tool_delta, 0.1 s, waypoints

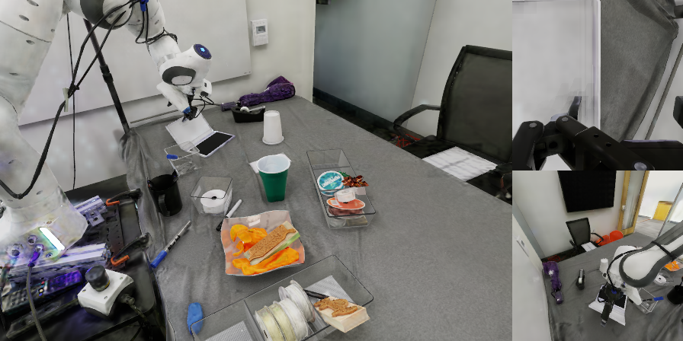R -371 473 1156, -52 77 36, -64 -64 44, 84. Camera 588, -4 56 83, 100 8 0

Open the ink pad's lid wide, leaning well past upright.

R498498521502500500501
